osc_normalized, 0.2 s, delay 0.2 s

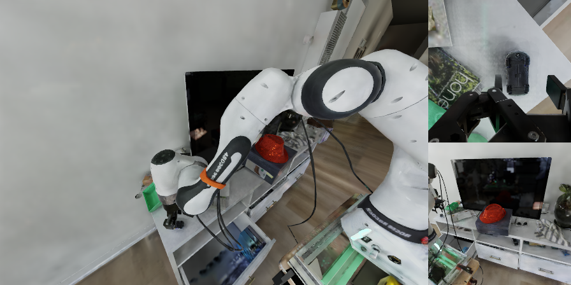R 563 -377 565, 0 0 -100, 56 83 0, 54. Camera 579 -36 1157, -40 -75 -53, -89 45 4

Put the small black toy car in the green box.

[0.002, -0.003, -0.002, 0.000, 0.000, 0.000, -0.24]
